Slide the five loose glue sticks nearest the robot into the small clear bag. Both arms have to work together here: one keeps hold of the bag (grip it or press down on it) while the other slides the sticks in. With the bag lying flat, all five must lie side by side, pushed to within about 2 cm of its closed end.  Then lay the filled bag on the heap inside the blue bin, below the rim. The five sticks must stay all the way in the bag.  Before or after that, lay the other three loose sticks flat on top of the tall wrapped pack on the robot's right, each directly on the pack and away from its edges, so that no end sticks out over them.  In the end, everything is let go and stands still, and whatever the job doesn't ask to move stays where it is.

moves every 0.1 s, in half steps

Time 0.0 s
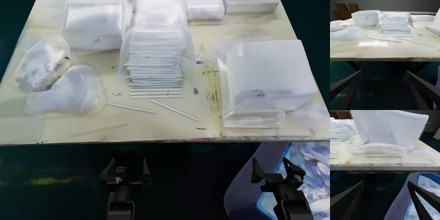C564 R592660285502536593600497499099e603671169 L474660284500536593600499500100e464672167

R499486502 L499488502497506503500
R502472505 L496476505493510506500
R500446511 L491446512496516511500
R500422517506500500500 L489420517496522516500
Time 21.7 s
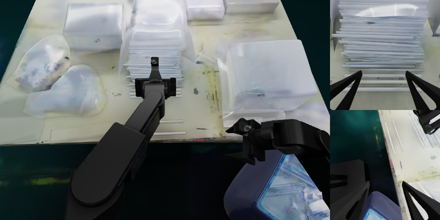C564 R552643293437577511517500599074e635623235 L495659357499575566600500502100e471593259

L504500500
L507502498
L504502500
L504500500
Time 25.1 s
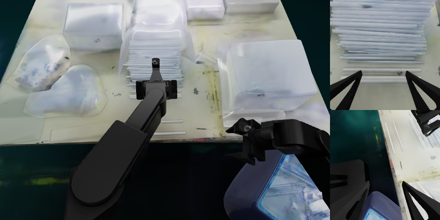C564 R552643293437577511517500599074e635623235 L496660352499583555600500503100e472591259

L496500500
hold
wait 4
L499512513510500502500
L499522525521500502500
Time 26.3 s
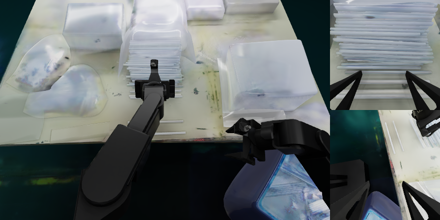C564 R552643293437577511517500599074e635623235 L495663358499574567600500502100e474595259

L506526496
L504530495
L511534489
L514536486494500500500
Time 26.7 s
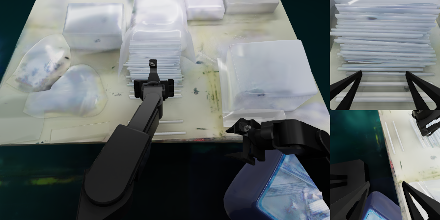C564 R552643293437577511517500599074e635623235 L494664359498574568600500503100e475596259

L516538476486500499500
L515538467481500499500
L518536460477502499500
L517532457473502498500
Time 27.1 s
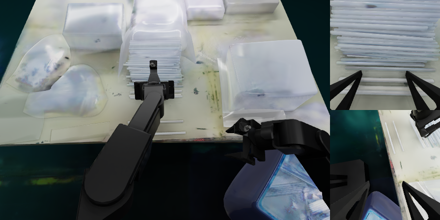C564 R552643293437577511517500599074e635623235 L494665355497580559600500504100e475595259

L517528455473504498500
L514530452471504497500
L511530449469504497500
L510530446467502498500
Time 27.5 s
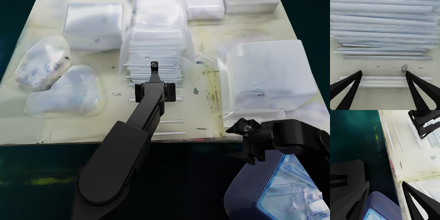C564 R552643293437577511517500599074e635623235 L495665349499590544600499503100e474592260

L508530445466502500500
L508530445466502500500
L509514467478502500500
L507496492492500499500
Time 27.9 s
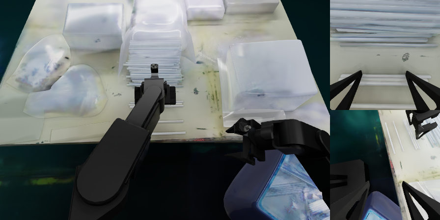C564 R552643293437577511517500599074e635623235 L495665343499596529600500503100e474590260

L506484507
L504476517
L506478517
L511484511
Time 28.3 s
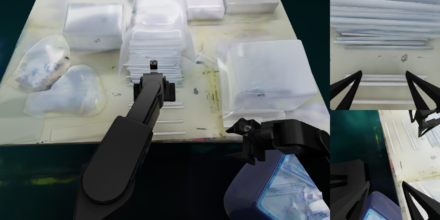C564 R552643293437577511517500599074e635623235 L495662344500596527600499503100e477589260

L508498501
L509502499
L509504499
L509502499
L509502499
